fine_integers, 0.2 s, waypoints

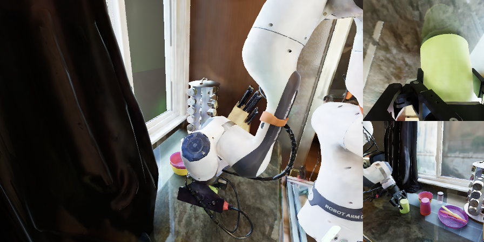R 368 25 45, 3 -56 -83, 100 6 -1, 63. Camera 234 544 534, 40 -83 -39, -90 -44 0
36813,2477,4473,18167,19325,-5672,6286

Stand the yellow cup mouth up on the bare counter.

35401,6624,7026,18839,22891,-2693,2273
